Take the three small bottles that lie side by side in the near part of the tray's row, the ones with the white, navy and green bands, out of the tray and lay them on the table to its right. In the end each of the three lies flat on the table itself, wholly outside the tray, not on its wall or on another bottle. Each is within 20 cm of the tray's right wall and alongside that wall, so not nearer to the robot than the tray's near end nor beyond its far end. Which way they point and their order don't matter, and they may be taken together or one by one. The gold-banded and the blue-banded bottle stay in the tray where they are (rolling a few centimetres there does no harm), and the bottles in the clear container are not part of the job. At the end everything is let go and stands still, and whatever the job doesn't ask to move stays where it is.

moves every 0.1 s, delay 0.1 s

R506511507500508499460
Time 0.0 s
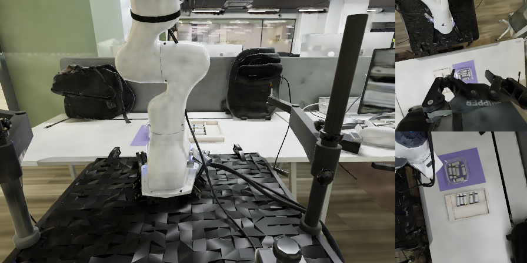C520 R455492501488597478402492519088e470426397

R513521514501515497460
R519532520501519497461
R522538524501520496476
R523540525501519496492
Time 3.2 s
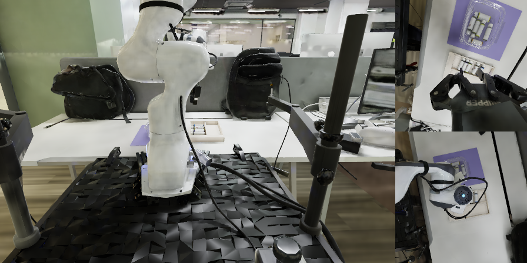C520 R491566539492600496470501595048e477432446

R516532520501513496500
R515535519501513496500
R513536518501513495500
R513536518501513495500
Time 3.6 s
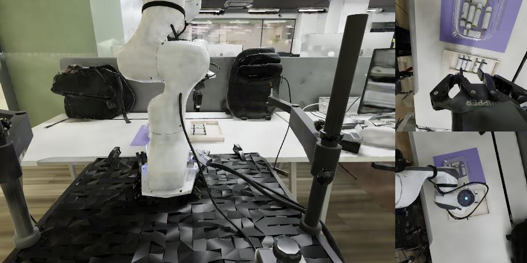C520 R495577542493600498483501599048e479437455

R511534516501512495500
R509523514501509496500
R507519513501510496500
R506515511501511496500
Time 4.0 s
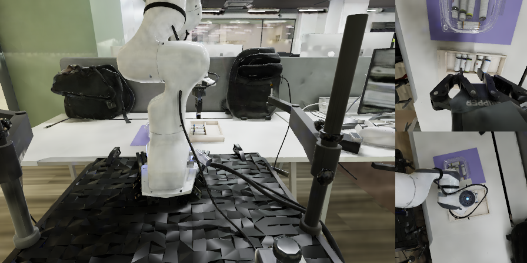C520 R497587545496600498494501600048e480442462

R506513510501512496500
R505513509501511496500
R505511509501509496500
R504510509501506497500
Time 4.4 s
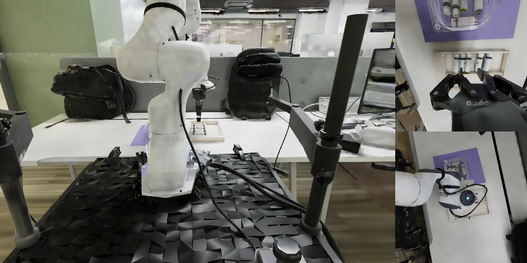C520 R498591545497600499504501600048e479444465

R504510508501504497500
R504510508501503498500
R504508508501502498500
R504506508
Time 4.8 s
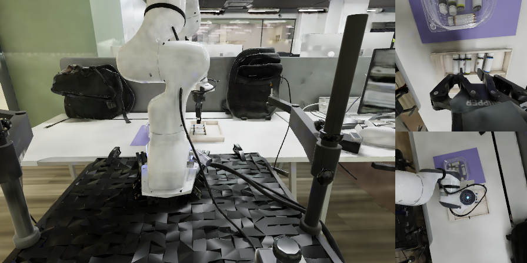C520 R498593546498600499507501600048e479446466

R504505508
R504504507
R503502507
R503502507
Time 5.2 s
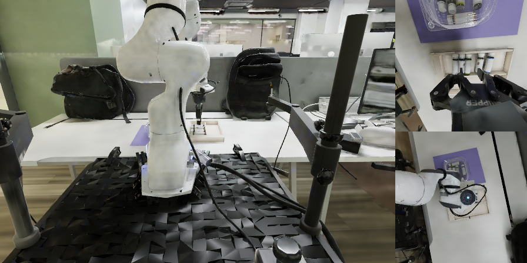C520 R498595546498600499507501600048e479446467

R503501507
R503501507
R503501506
R502501504
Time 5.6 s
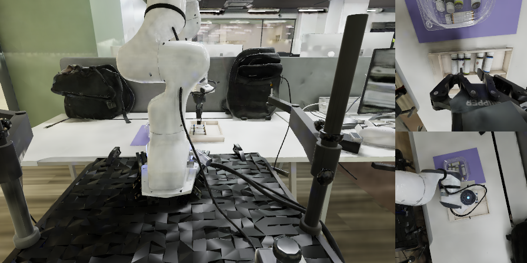C520 R499595547499600499508501600048e479447468

R501501502
hold
hold
hold
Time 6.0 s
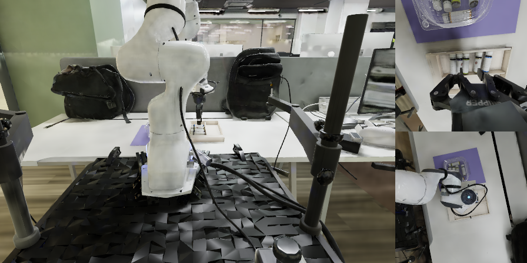C520 R499595548500600500509500600048e478447468

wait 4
R499502496
R498506494
R497509491
R496511488
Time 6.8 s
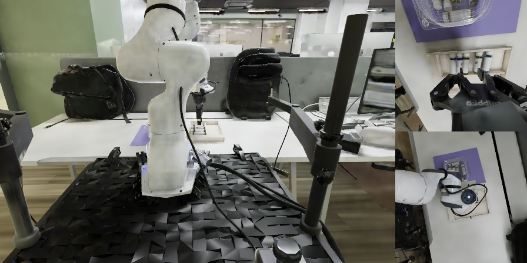C520 R499596548500600500509500600048e478448469

R496509489
R496509490
R496509492
R496507493
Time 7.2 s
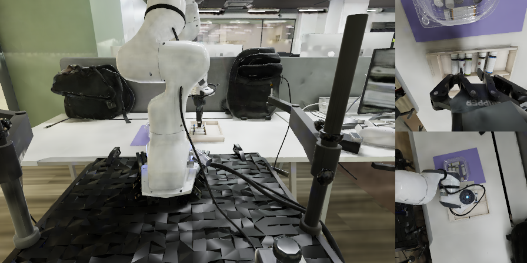C520 R499598546500600500509500600048e478448470

R496508494
R495509495
R495508495
R495506496
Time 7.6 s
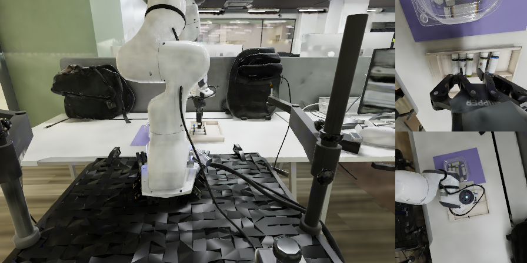C520 R499601545501600500509500600048e478449471

R495504496
R495502497
R495501497
R495501497
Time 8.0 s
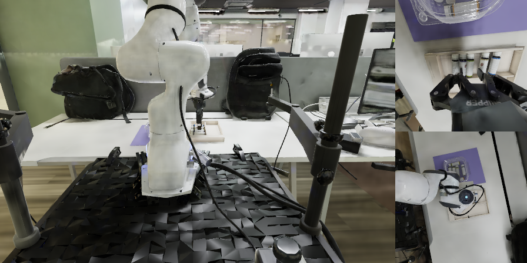C520 R499601545501600499509500600048e478450471

R495501497
R496501497
R498500497
hold
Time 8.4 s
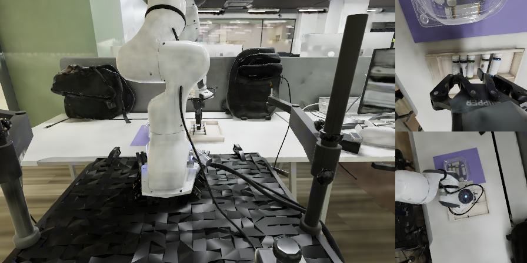C520 R498602545501600500508500600048e478450471

hold
hold
hold
hold
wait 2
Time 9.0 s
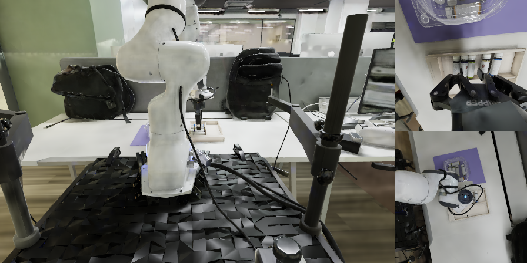C520 R498602544500600500509500600048e479450471

R499498500
hold
hold
hold
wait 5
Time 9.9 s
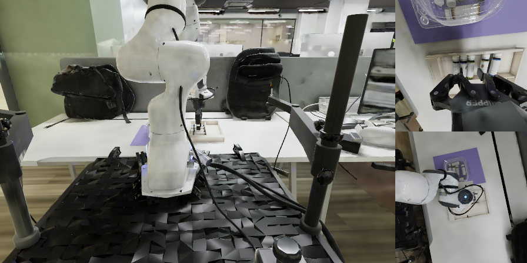C520 R498602545500600500509500600048e479450471

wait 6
R501503501
R501507501
R501510501
R501514502
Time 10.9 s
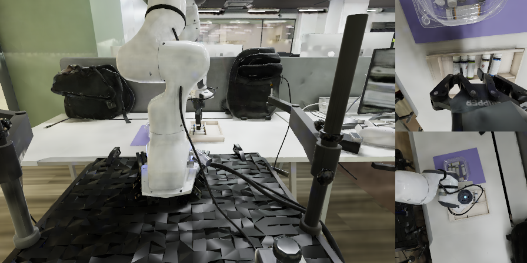C520 R498602544500600500509500600048e479450471

R501516502
R501519503
R501519504
R501519506
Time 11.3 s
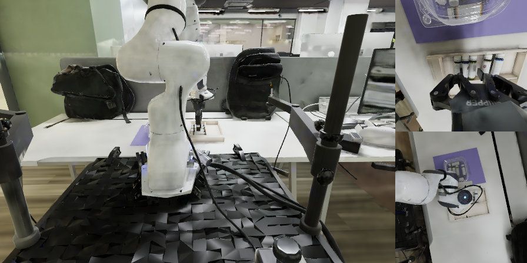C520 R498603543499600499509501600048e479450471

R501518506
R501516507
R501516506
R501515505
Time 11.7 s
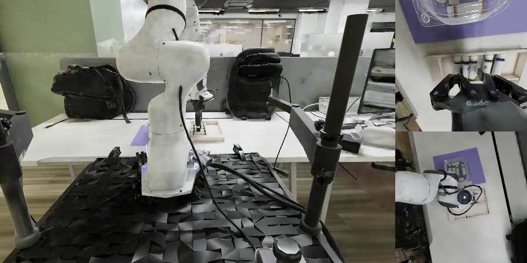C520 R498604543499600500509501600048e479451472

R501515504
R501515504
R501514504
R501514504500501500510
R501514504500501500510
R501513503500501500510
R501513501
R500512500
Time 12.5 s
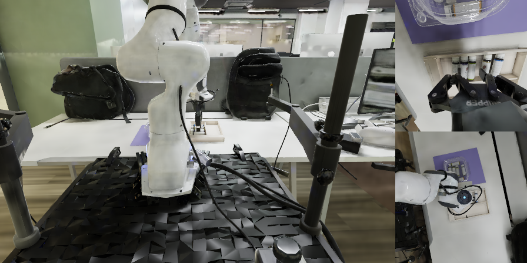C520 R498604544500600501509499600058e479451472

R500512499
R500511499
R500508501
R501501506
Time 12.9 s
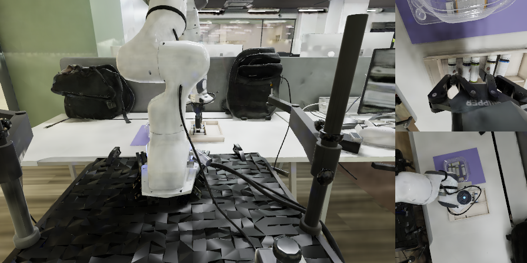C520 R498608542499600499509501600058e479453473

R501495508
R501493507
R500493503
R499495500
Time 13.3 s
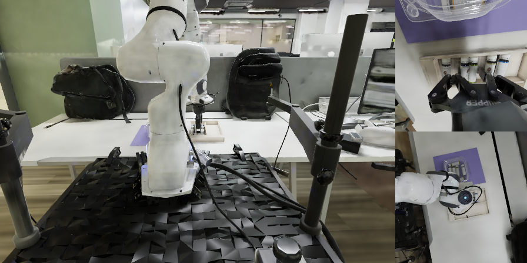C520 R498608545500600500509500600058e479454475

R499496498
R499496497
R499496497
R499496497
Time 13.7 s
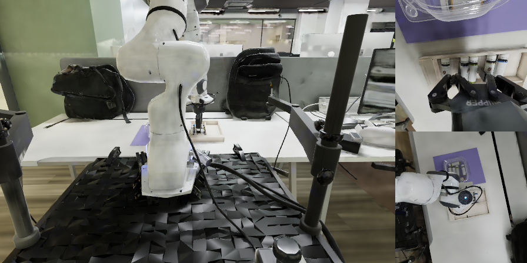C520 R498608545500600500510500600058e479454475

R499496497
R499497497
R499498496
R499499495
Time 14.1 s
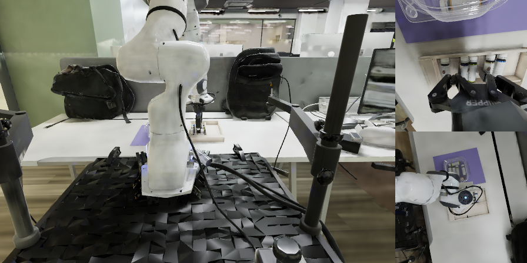C520 R498608545500600501510499600058e479454474

R499499495
R499500496
R499500498
hold
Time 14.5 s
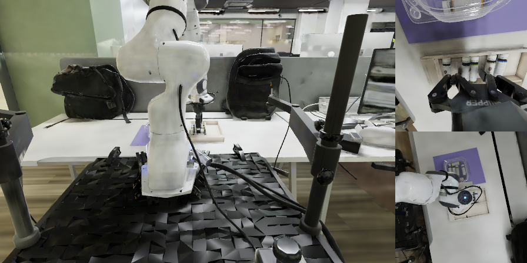C520 R498607544499600500510500600058e479453474

hold
hold
R500500501500500500460
R500500501500500500460
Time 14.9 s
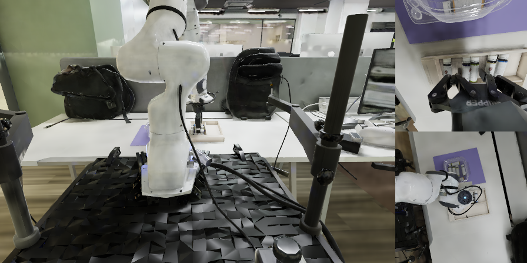C520 R498607544499600500510500600058e479453474

R500500501500500500460
R500500501500500499460
R501500501500500499460
R501500501500500499460
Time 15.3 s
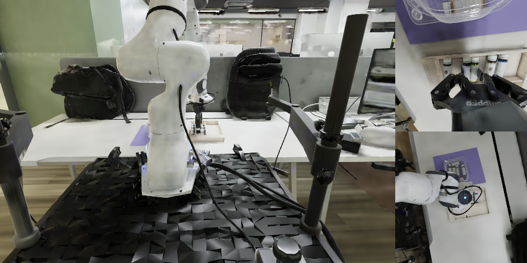C520 R498607544499600500510500599043e479453474

hold
hold
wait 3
R502501501
R502501501
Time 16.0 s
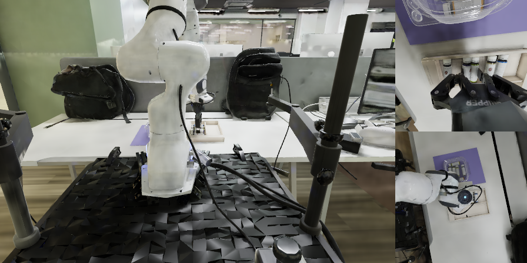C520 R498607544499600500510500599043e479453474

R502501501
hold
hold
hold
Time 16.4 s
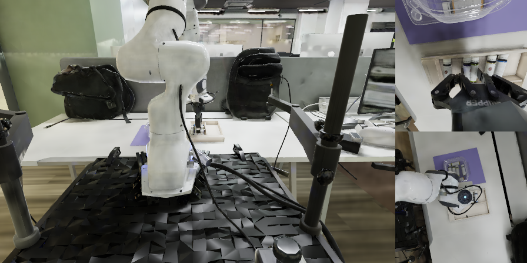C520 R498607544500600500510500599043e479453474

R500494501
R500487501
R500475500
R500464500
R500457498
R500454496500499500460
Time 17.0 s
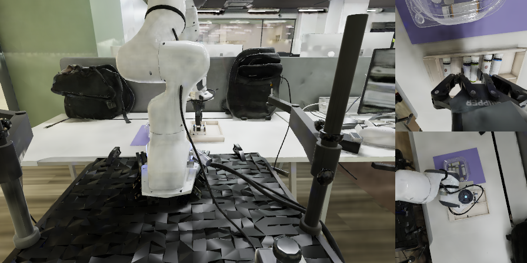C520 R498602545500600500510500599043e478450472

R511463495500499500460
R521474493499499500460
R535486494
R544494496
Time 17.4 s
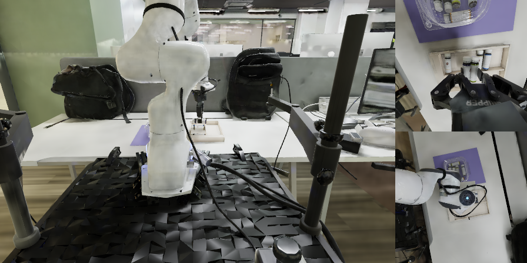C520 R501592546500600501512499599044e478445466

R550499500499497500490
R552501504500497500490
R552505508500497501490
R551509510499496501490
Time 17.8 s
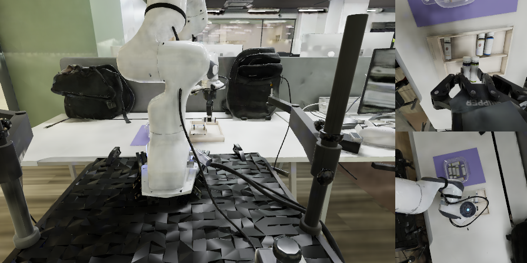C520 R515590545500600501513499599044e482445465

R550513511499496501490
R550515513499497501490
R550516513
R535513511
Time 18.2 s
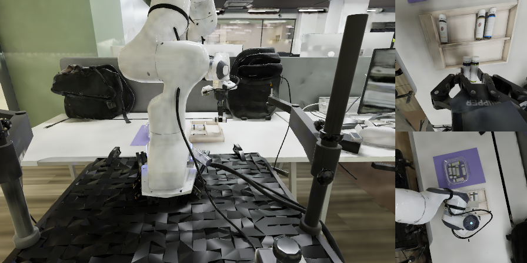C520 R530591546501600500512500599044e488448467

R535516511500497501490
R536518511500497502490
R535519511500497502490
R533523510500498502490
